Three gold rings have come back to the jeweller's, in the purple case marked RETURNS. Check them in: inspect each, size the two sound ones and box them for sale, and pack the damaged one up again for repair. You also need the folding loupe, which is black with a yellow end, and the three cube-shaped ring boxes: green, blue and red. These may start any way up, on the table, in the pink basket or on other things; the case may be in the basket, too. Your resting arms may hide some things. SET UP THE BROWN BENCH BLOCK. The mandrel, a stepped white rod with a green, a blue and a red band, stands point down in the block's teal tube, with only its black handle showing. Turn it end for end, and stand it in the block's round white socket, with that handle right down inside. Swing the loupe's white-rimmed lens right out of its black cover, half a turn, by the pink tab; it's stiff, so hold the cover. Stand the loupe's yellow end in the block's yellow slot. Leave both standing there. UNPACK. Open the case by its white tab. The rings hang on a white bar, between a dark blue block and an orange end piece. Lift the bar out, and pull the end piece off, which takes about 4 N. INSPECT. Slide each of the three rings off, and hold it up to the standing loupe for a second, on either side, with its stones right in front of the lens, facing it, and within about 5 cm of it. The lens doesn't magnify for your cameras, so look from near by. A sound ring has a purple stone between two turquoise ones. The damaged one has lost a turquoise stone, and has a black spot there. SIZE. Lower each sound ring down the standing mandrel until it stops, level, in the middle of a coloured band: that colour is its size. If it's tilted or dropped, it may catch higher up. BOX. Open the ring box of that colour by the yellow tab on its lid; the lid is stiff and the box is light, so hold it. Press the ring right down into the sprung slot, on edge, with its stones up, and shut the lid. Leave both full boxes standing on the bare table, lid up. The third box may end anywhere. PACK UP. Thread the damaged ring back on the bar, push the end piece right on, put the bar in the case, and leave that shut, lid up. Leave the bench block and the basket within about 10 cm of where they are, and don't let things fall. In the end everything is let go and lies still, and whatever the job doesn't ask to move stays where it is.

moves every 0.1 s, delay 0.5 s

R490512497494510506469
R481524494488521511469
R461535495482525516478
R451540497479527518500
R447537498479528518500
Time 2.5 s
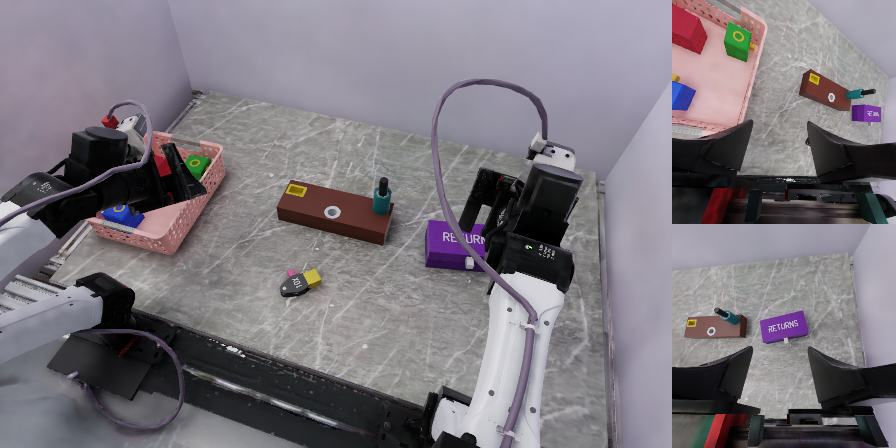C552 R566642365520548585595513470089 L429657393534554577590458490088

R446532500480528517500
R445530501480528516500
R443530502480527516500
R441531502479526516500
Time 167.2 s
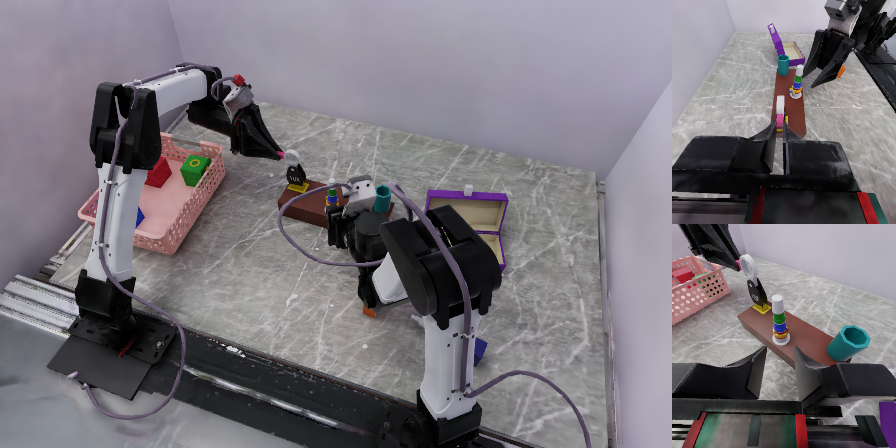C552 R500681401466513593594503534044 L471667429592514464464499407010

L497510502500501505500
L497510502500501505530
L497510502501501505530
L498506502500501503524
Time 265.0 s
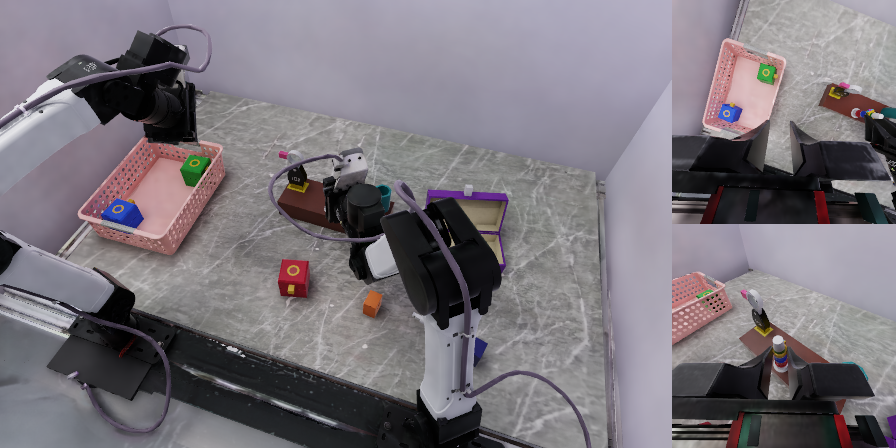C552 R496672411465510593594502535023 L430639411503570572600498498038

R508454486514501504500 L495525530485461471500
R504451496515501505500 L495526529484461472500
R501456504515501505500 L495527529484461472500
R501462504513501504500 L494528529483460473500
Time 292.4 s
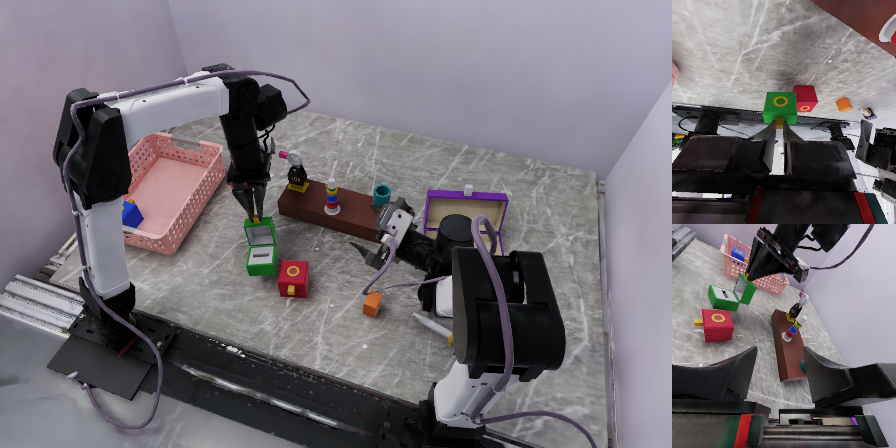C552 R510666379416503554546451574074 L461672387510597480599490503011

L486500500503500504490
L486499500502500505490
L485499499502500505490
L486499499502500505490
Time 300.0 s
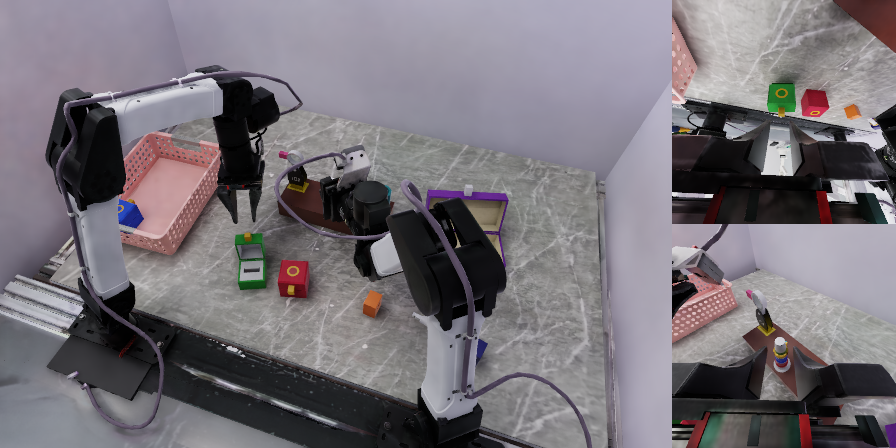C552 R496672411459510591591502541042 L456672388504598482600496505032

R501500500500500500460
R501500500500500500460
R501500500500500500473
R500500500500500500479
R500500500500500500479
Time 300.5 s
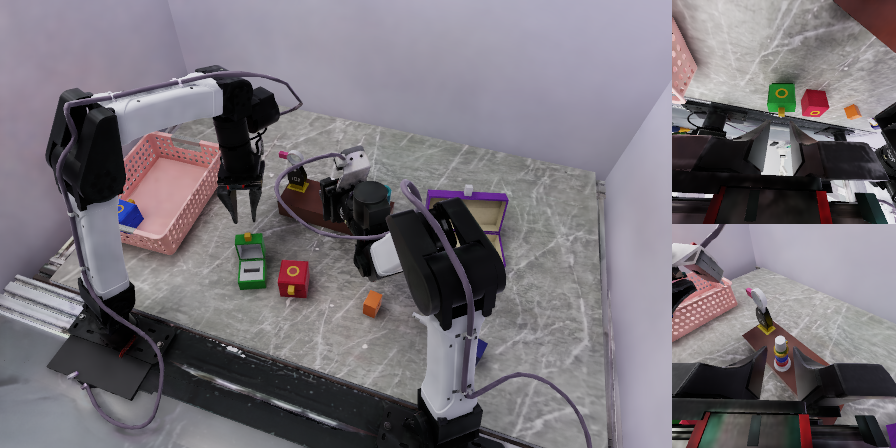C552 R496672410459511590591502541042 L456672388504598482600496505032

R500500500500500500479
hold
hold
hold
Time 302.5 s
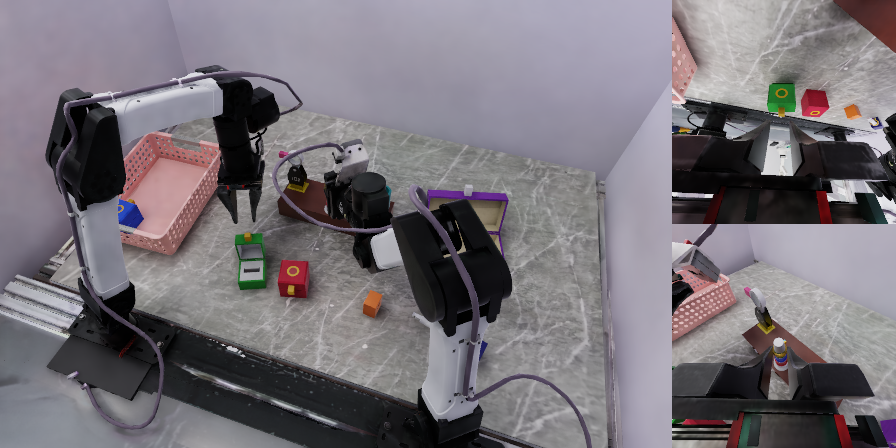C552 R496670411459516590591502541022 L456672388504598482600496505032

R499478502505500502490
R499479502505500501490
R499482502504500501490
R499490501
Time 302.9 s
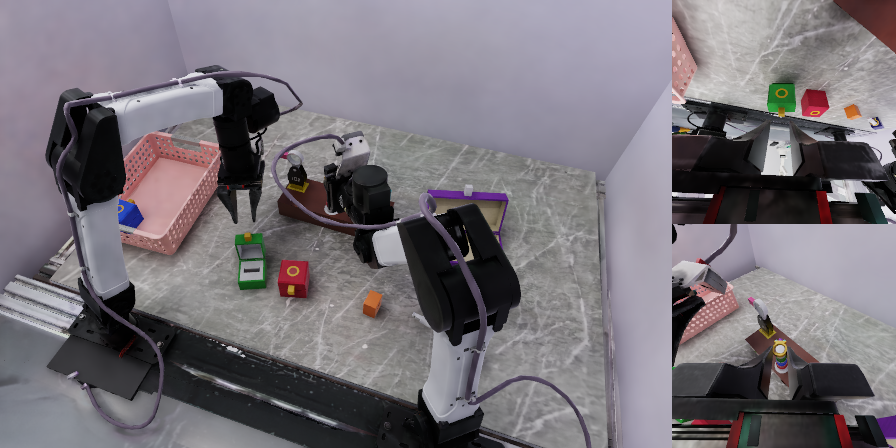C552 R496666411459515590591502541022 L456672388504598482600496505032

hold
R500504499
R500505499
R500505499
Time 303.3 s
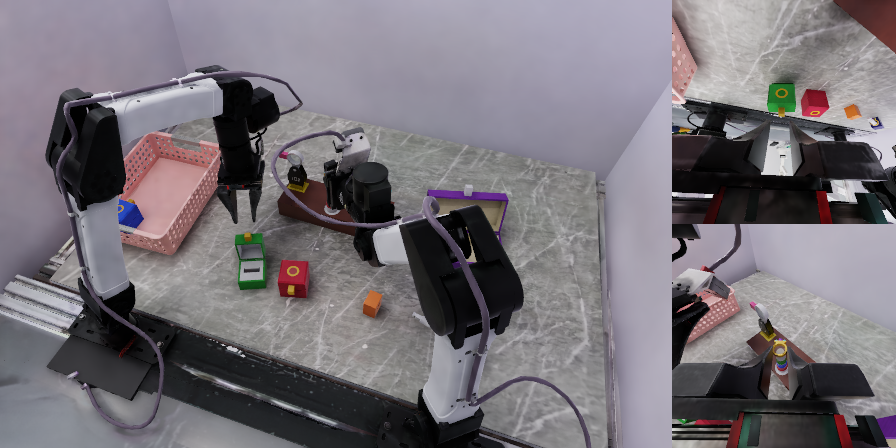C552 R496662411459512590591502541022 L456672388504598482600496505032

R500505499
R500504499
R500504500
R501504500
R501504500
R501504500
R501503500
R501503500
R501504500
R501504500
R501503500
R501503500
R494489492500494505490 L513485497497503485500
R487474484500489510490 L525471495494505470500
R477458463503479520490 L533454496493506456500
R470442444507471529490 L537439498494506447500
R471442434508469532490 L537428500496505442500
R473445435508469532490 L537423499498506440500
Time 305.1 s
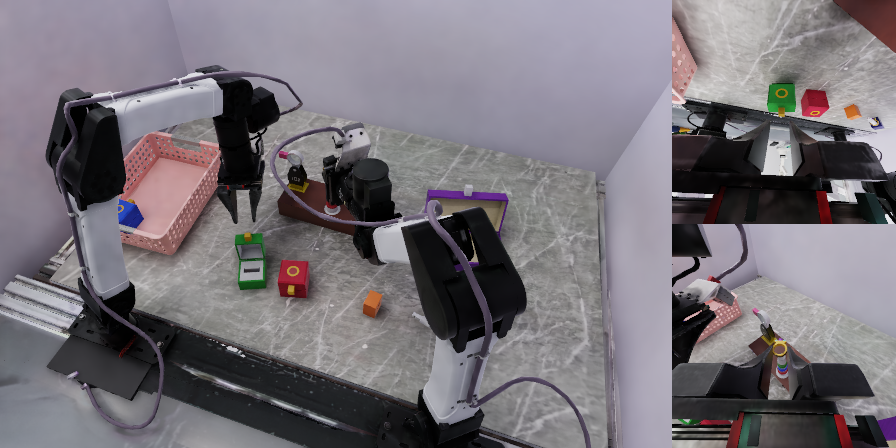C552 R495660411458511590591502542022 L456672388505598482600496505032

R477456444507474527490 L534426500498505443500
R481464451506477524490 L530429500499505446500
R488471466505485517490 L526437498499505452500
R493475478505490511490 L522443497499504457500
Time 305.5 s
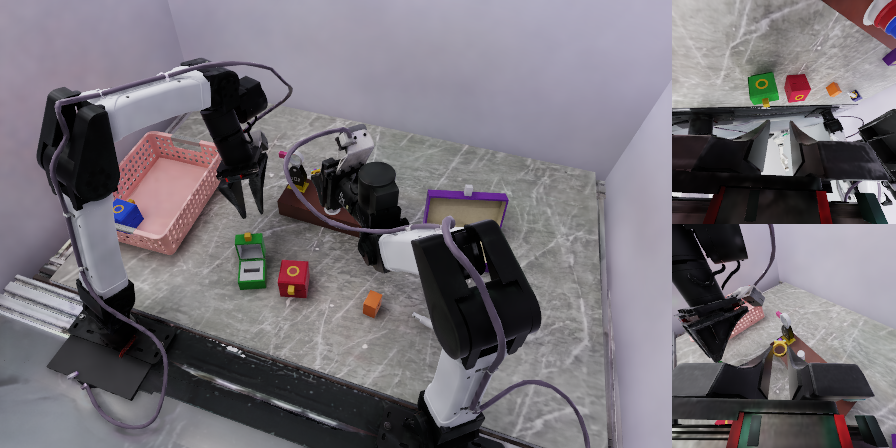C552 R489653401443503582581516556022 L462664388533590473594467506032

R497480488504495507490 L514457495500504468500
R499485492504497504490 L508468494501503477500
R500488494503498503490 L504475495501502484500
R500490494503498502490 L501479494501502488500
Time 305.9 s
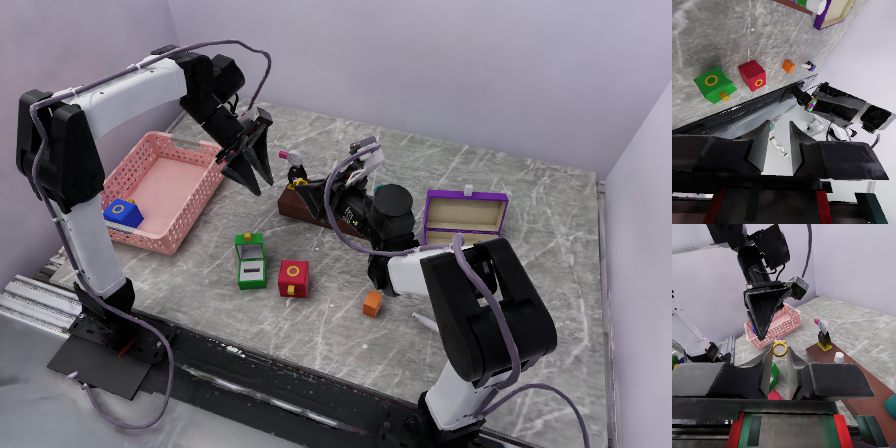C552 R483644386428485567561532573022 L470648390569566470570430508032

R501492495502499502490 L500481495501501490500
R501494497 L500482495501501491500
R501498499 L499484495502501492500
L500488496501501494500
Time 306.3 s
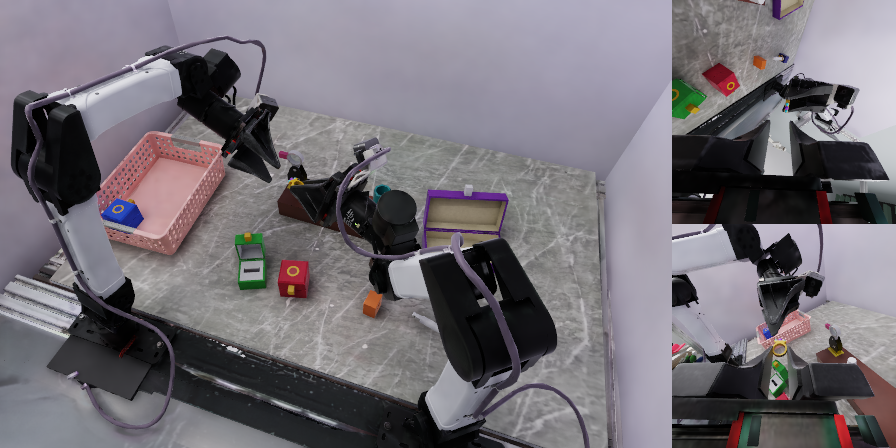C552 R482641384425479563555534576022 L474641390582548467552415508032

R500502501 L500495498500501496500
R500503501
R500503501 L500504501
R500503501 L500504501
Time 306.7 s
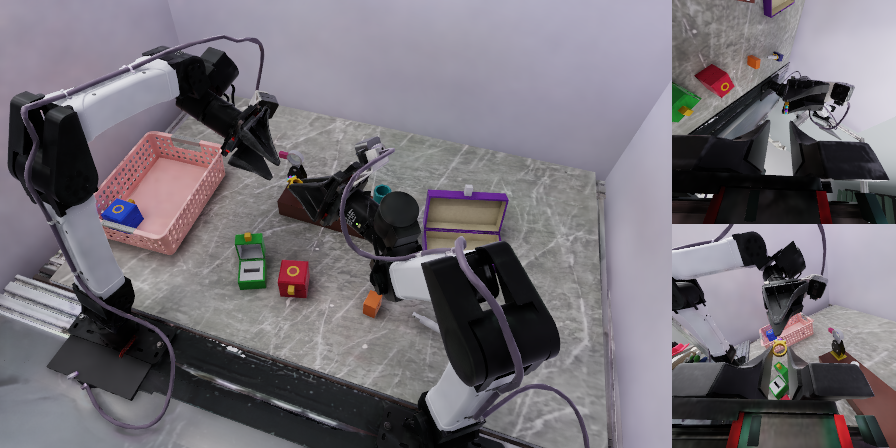C552 R482638382425476561553534578022 L475638389584543467548412507032

R500503501 L501503501
R500502501 L501503501
R500502501 L500503501
R500502501 L500503501
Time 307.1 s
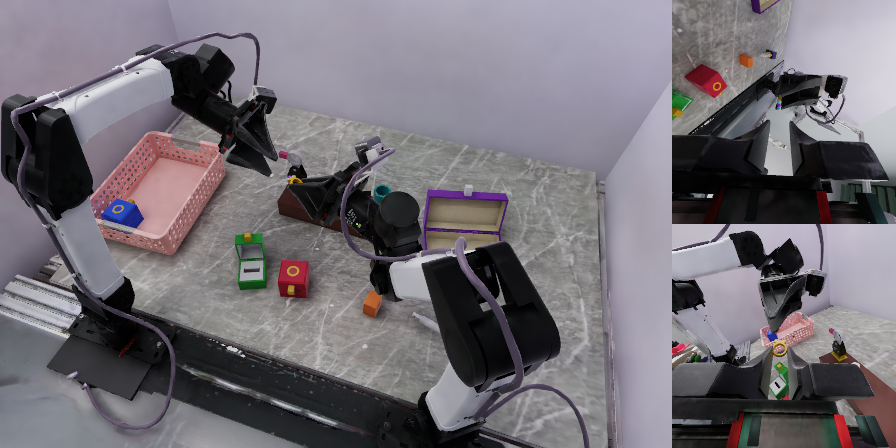C552 R482638382425476561552533578022 L475635388586539467543410506032

R500502501 L500503501
R500502501 L500503501
R500502501 L500503501
R501502501 L500503501
R501502501 L500503501
R501502501 L501503501
L500502501
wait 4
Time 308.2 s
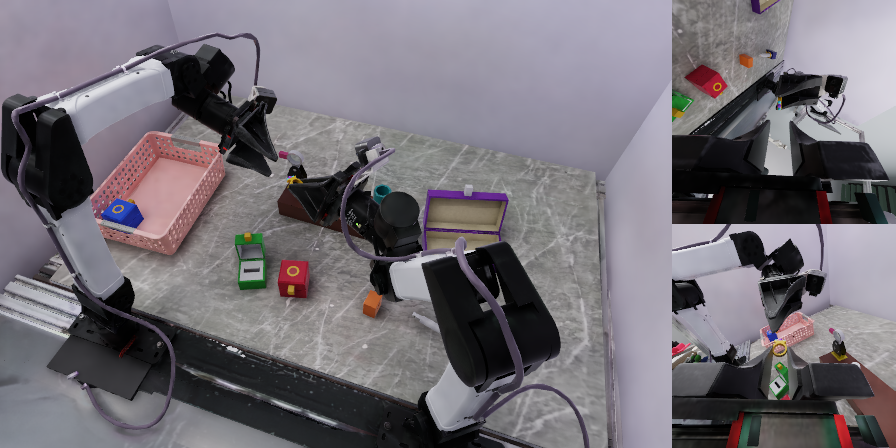C552 R482638382425476561552534578022 L475635389586539467543410506032

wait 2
L508503498502500500500
L514505497503500499500
L519507496504501498500
L518505495504501498500
L516502495504501498500
L513501495503500499500
L511502494
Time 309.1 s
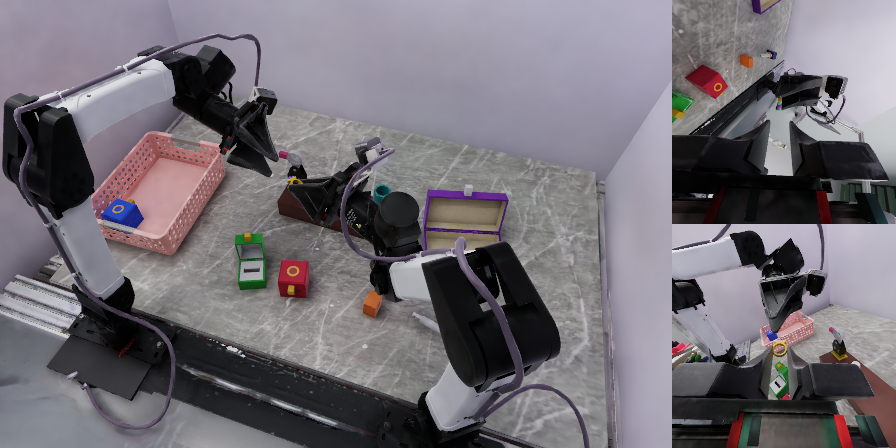C552 R482638382425476561553534578022 L475636389586539467543410506032

L510502493
L510500493
L510499493
L508496493503500499500
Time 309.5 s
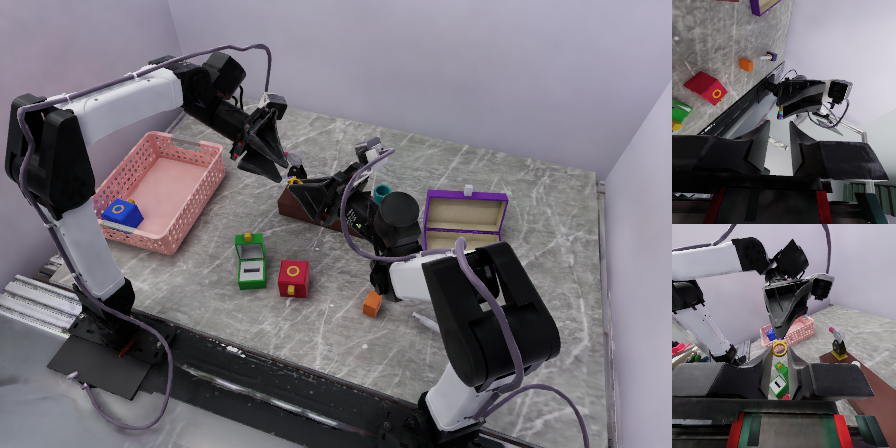C552 R482638382425476561553534578022 L479639388586538466542409505032

L506495494503500499500
L504492496503500499500
L503492496503500499500
L503492496503500499500
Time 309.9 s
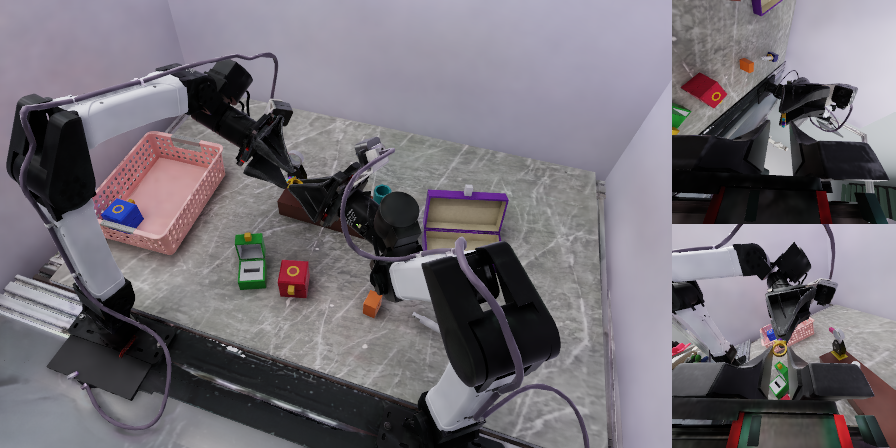C552 R482638382425476561553534578022 L481641387586539465543410506032

L503492496503500499500
L502492497503500498500
L501493498503500498500
L500495499503499499500
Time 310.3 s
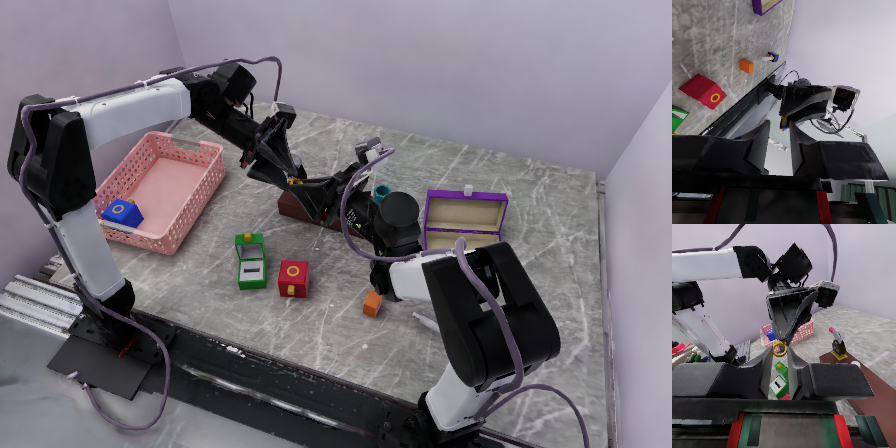C552 R482638382425476561553534578022 L483642386585539465543410506032

hold
hold
L500504500
L499504500
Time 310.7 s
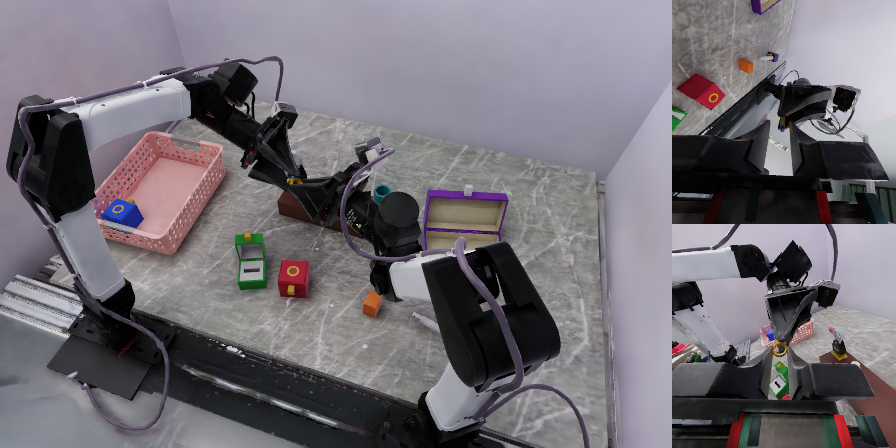C552 R482638382425476561553534578022 L483641385585539465543410505032

L500503500
L500502500
L500502500
hold
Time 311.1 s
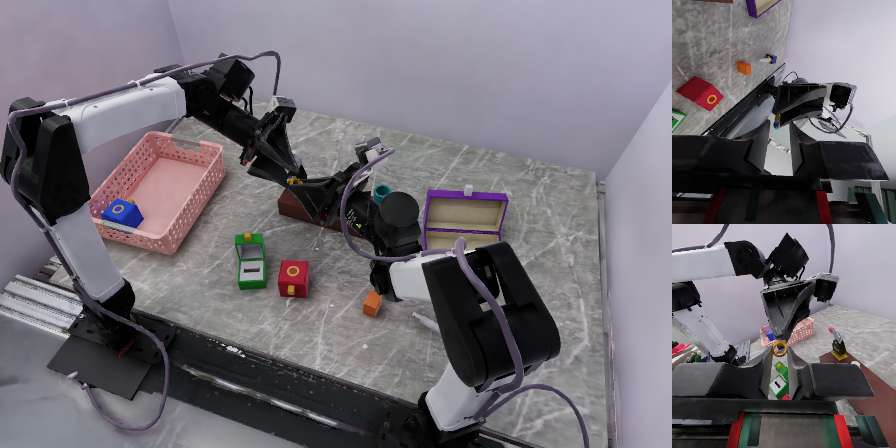C552 R482638382425476561553534578022 L483639385586539467542409503032

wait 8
L499502501498500500500
L498503501
L498503501
L499503501
L499502501
hold
hold
hold
hold
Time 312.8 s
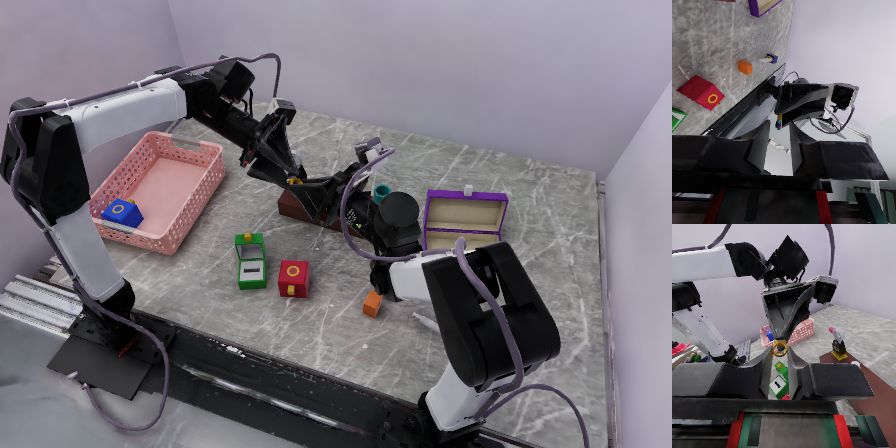C552 R482638382425476561553534578022 L483640385586539467543410503032

hold
L499498499
L500498499
L500498500
hold
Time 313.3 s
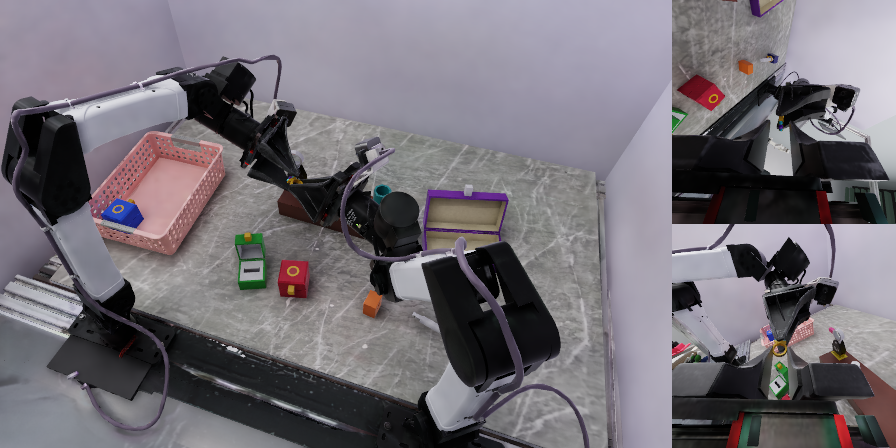C552 R482638382425476561553534578022 L483641385586540467543410504032

hold
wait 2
L500499500500499500468
L500499500500499500468
L500500500500499500479
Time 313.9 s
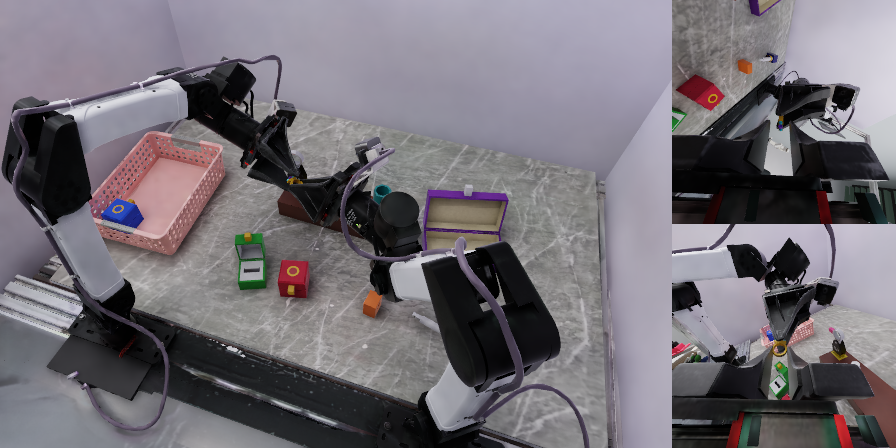C552 R482638382425476561553534578022 L483641385586539466543410504032

L500500501500499501494
L500500501500499501494
L500499501500499500494
hold
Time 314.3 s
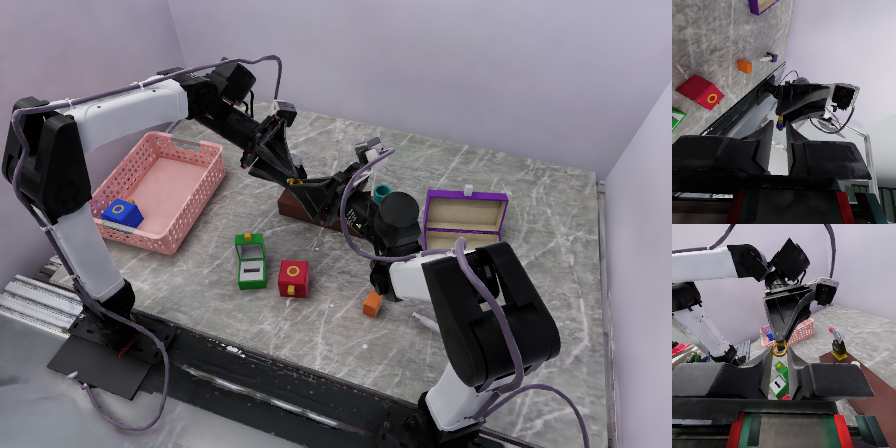C552 R482638382425476561553534578022 L483641385586539466542410504014

hold
hold
hold
R500499500501500500522
R500499500501500500522
R500499500501500500520
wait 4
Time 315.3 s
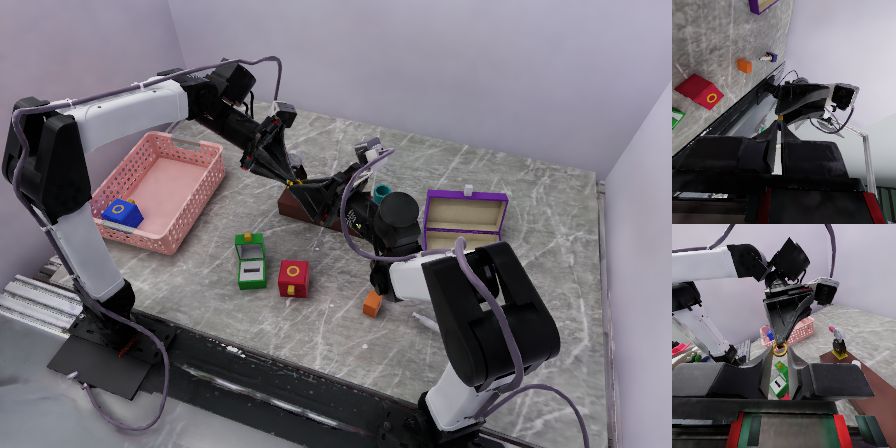C552 R482639382425476561553534578032 L483641385586538466543410506006

R506498491500498500500
R513497483499497500500
R523498475 L490511492514510502494
R530492469501498500500 L481524484526520505494
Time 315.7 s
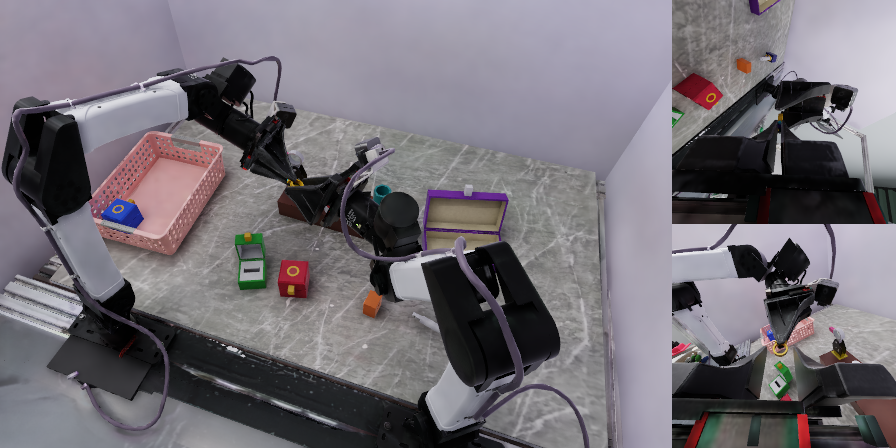C552 R482639382425476561553534578043 L483641385586538466543410506006

R530492468502498500500 L475532483536527508494
R527497470502497500500 L474534485541531509494
R515501478500496500500 L474537488542532510494
R505501485500495500500 L475539489542532512494
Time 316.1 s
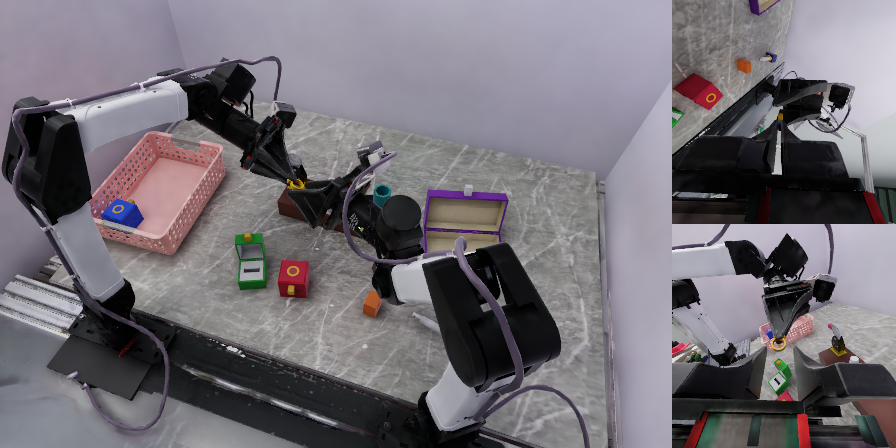C552 R483640381425477562553535577043 L483641385586538466543410506006

R497496490500495500500 L474537491542531512494
R497494491501496501500 L474534491543530511494
R497494492501496501500 L472532490543530511494
R497494492501496501500 L473531492544529511494
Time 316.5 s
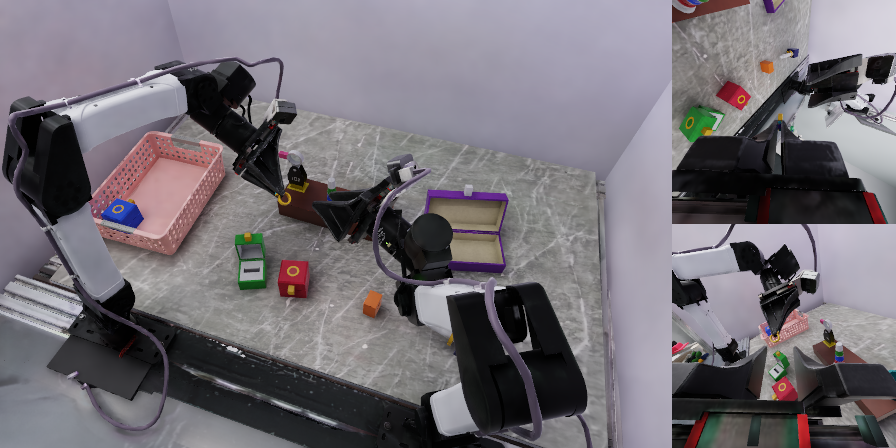C552 R495640374427477564556534576043 L477647382577553465543416467006

R497495493501497500500 L476530496545529510494
R498496495 L478531499545528510494
R499499498 L479529501545527509494
R500503500 L481527502545526508494
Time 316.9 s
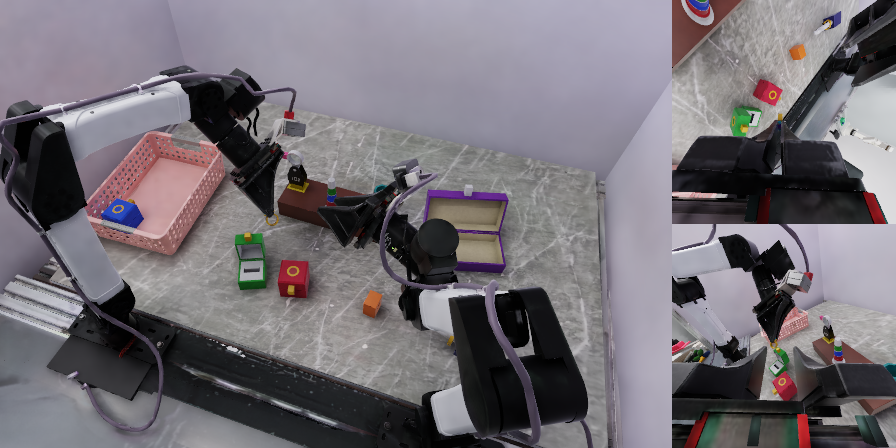C552 R496641372426477563555534576043 L471658378562572469533440427006

R500505502 L484527500543525507494
R500505502 L486526498540524506494
R500505502 L491529499529517504494
R500505502 L495530500518511503494
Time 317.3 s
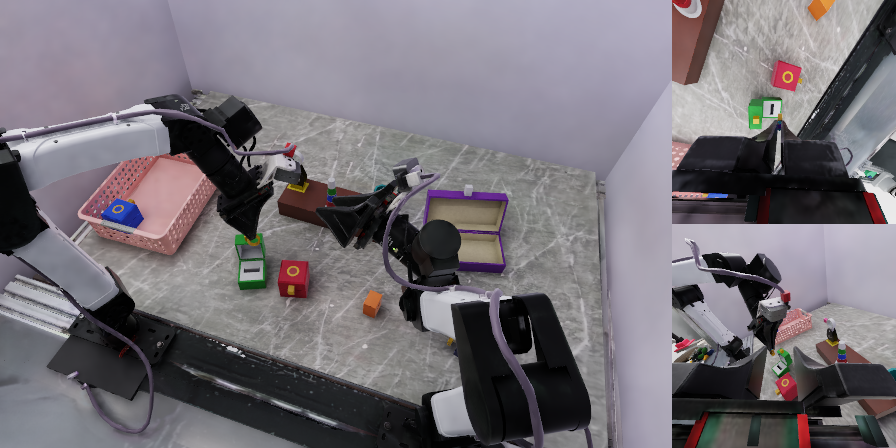C552 R495638370424475561552533579043 L463667372549586485511477403006

R500504502 L499528504510504502494
R500504502 L501527504505501502494
R501503502 L503518504504501501494
R501502502 L504510504503501501494
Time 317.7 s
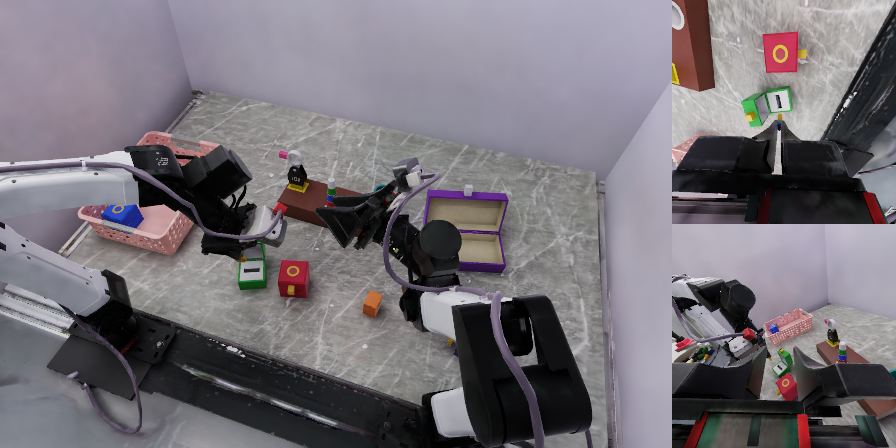C552 R495638370424475560552532579043 L455676367542591505483513402006

R500502501 L505505503503501501494
L504504503
L502505502502500503494
L501505501501500503494
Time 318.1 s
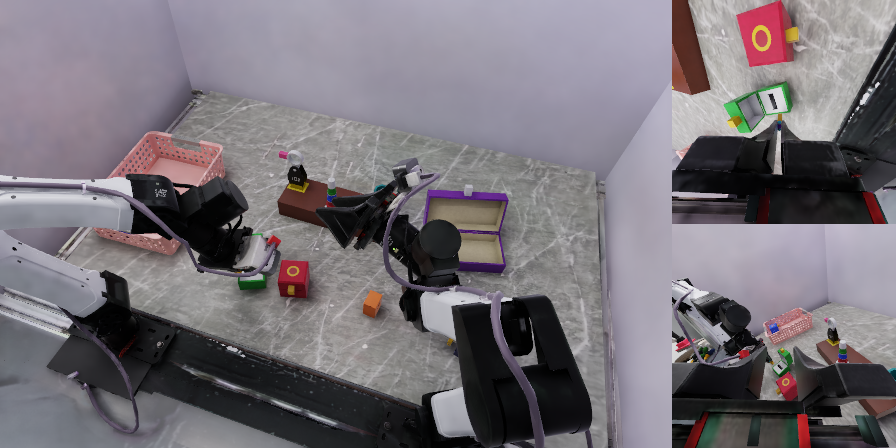C552 R495639370424476561552533579043 L453685366540591510477521405007

L500505501501500503494
L501502501
hold
hold
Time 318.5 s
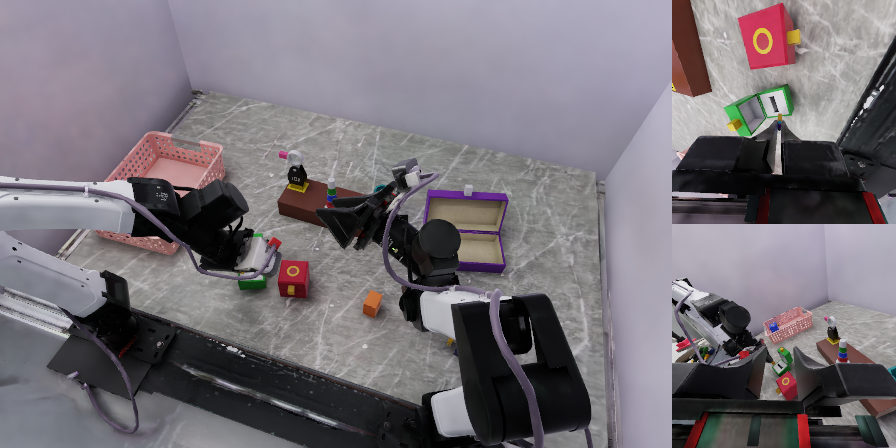C552 R495639370424477561552534578043 L454686367542590511477523405007

hold
hold
hold
L502497502500494500494
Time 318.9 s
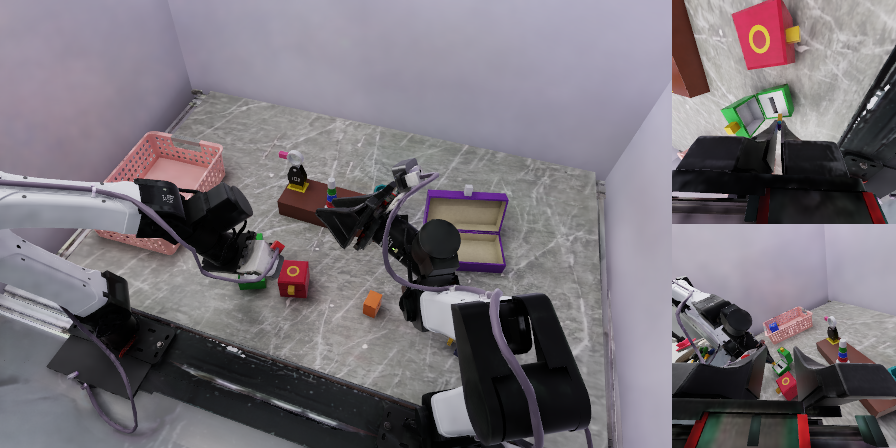C552 R495639370424477561552534578043 L454687367539591512476523406007

L503495505500488500494
L507496507500485500494
L510494508500484499494
L511495507500485499494
L509495506500488498494
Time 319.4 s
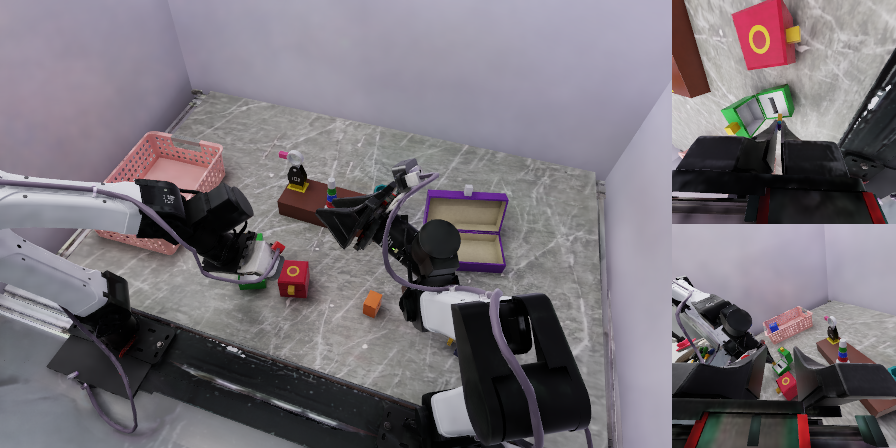C552 R495639370424477561552534578043 L454687367539591513476523406007

L510495506500488498494
L510495506500488498494
L512495507500488498494
L510495505500490498494
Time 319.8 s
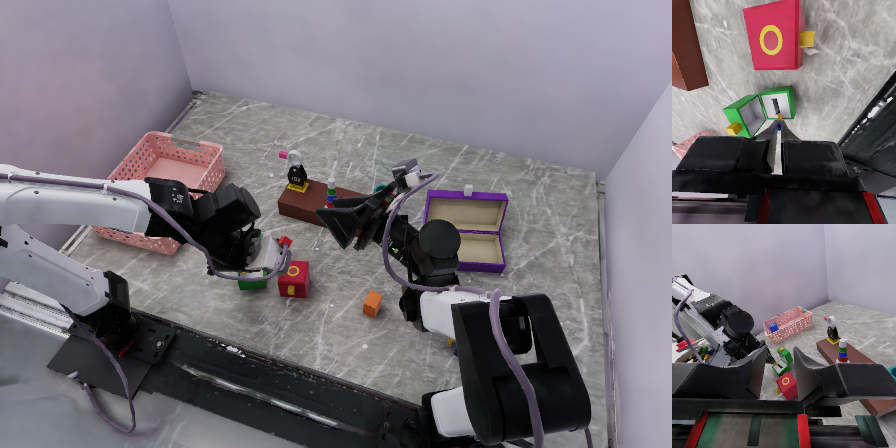C552 R495639370424477561552534578043 L454687368536592516484523404007

L507495504501493498494
L505494503501496498494
L505494502501497498494
L505495503
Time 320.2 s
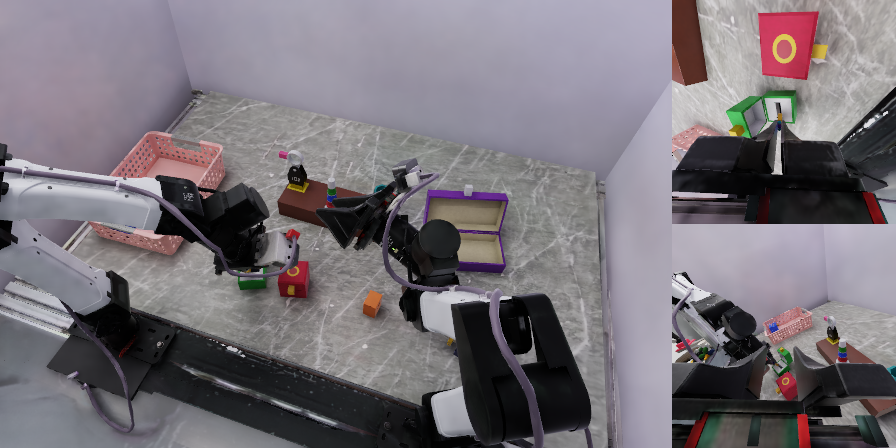C552 R495639371424477561552534578043 L457688369533592519495522403007

L504495502
L503496502
L502497501
L501498501
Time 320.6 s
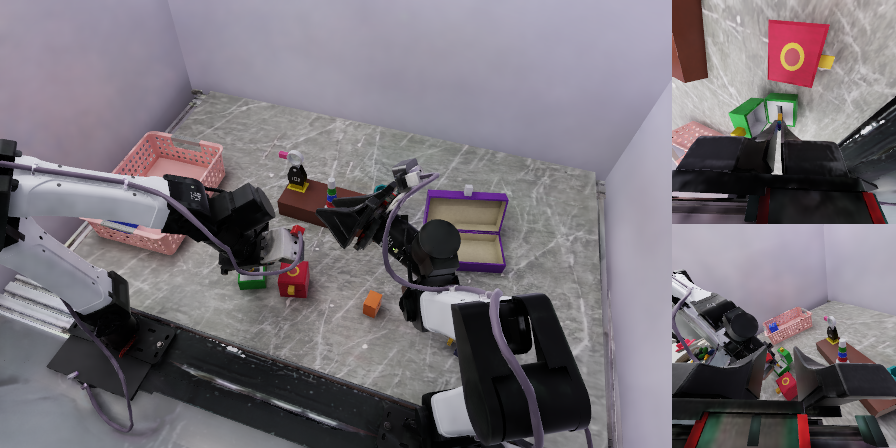C552 R495639371424477561552534578043 L458688370532592521501522402007

hold
hold
hold
hold
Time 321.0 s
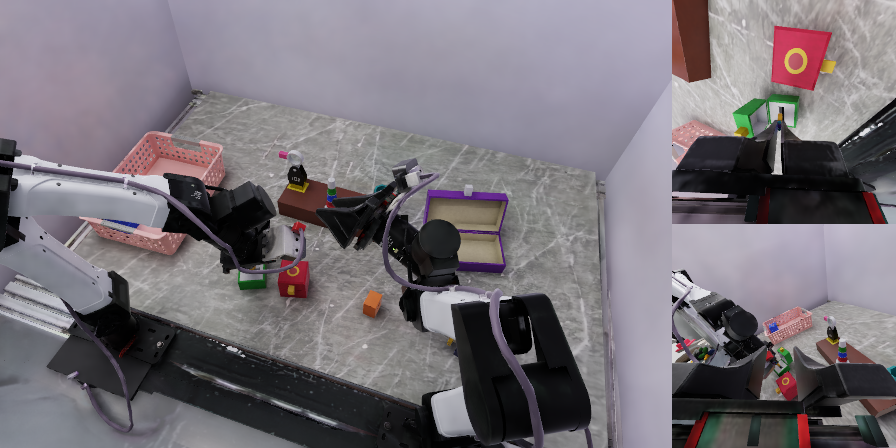C552 R495639371424477561552534578043 L459687371533592522503522403007

L500503500
L500505501501499500494
L500507501501498501494
L499509500
L497510497
L497509496
L496509493498500502494
L495511491497501502494
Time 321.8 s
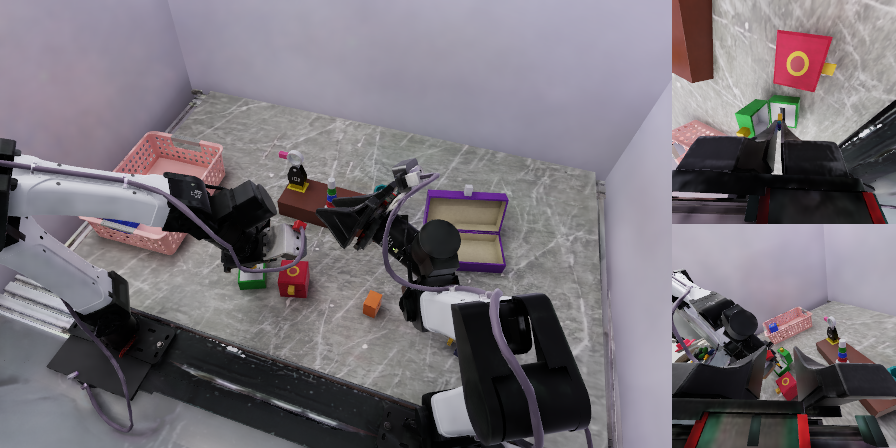C552 R495639371424476561552534578043 L460687371534591523504523403007

L494512491491502502494
L494513490486504502494
L493513492482504501494
L493511494479504501494
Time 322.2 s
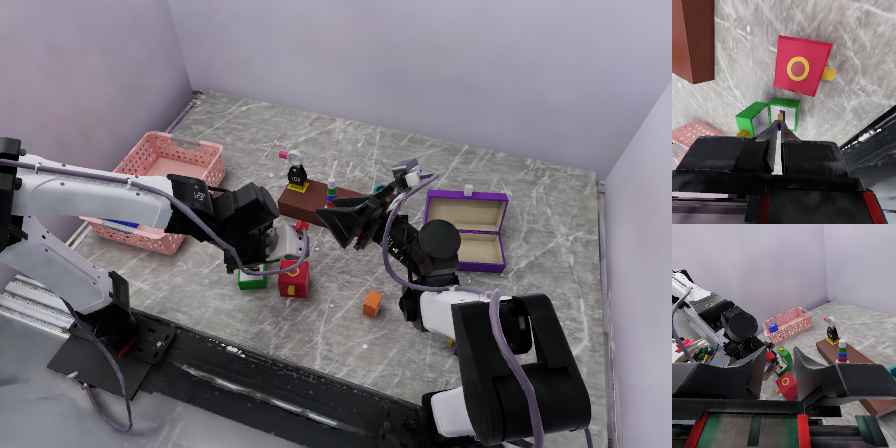C552 R495639371424476561552534578043 L461687371534591524505524403007

L493510496480503501494
L492510497481503502494
L492510496485503503494
L491513496490503503494
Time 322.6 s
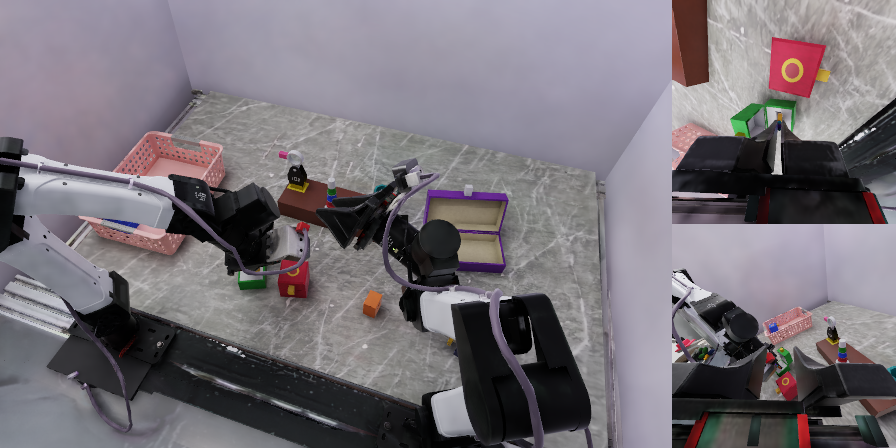C552 R495639371424476561552534578043 L461688370535592519504519402007

L491516496494502504494
L491517497496502504494
L491517497497502504494
L491517497497502504494
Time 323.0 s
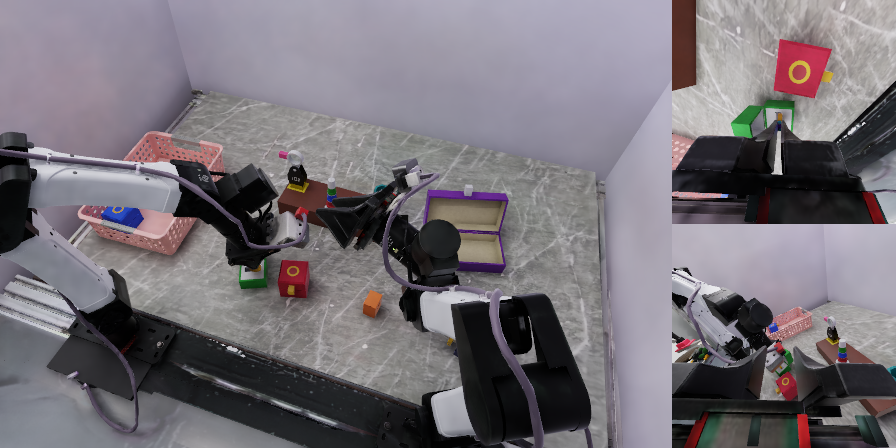C552 R495639371424476561552534578043 L461688371537593506506504400007

L491517497497502504494
L491517497497502504494
L491517497497502504494
L491517497497502504494
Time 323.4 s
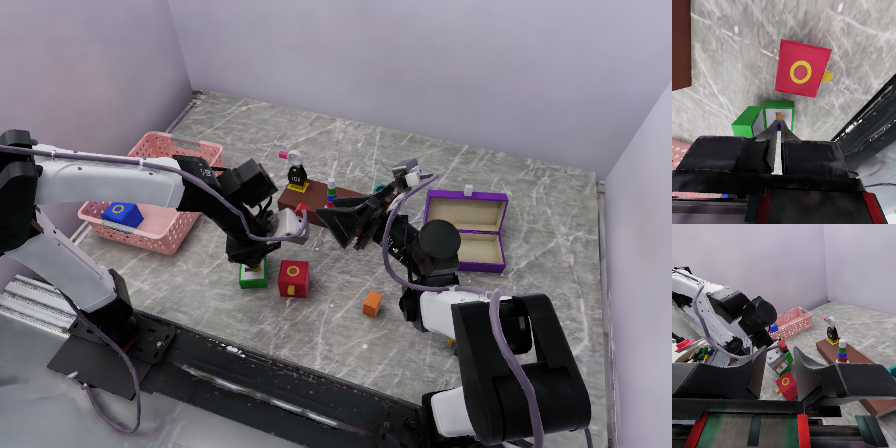C552 R495639371424476561552534578043 L461688371537593502506500400007

L491517497497502504494
L491517497497502504494
L493506499504500504494
L495496502512499504494
L494496500519500505494
L492495499524502506494
L492497500519501504494
L490500503512499503494
L490503506506497502494
L490504505503497501494
L491504502
L491505501
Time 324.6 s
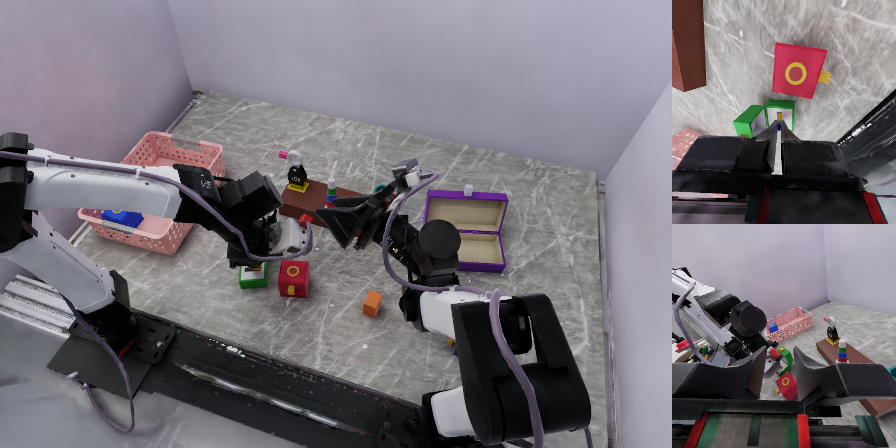C552 R495639371424476561552534578043 L462687370534593516501516401007

L493503500
L496501501
hold
hold
